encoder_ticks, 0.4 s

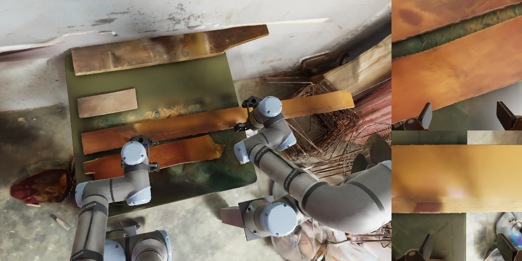R joints -75 -93 -138 -40 90 15, 390 -340 37, -1 0 -100, -1 -100 0, 88. L joints -92 -79 -143 -49 90 14, 300 159 64, -3 0 -100, -28 -96 1, 88. Camera 120 86 1239, 25 -15 -96, -20 -97 10
1192,995,483,1590,3074,2215,88,1002,1144,422,1490,3072,2204,88

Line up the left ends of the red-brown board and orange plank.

1192,995,483,1590,3074,2215,88,921,1152,407,1490,3071,1964,87
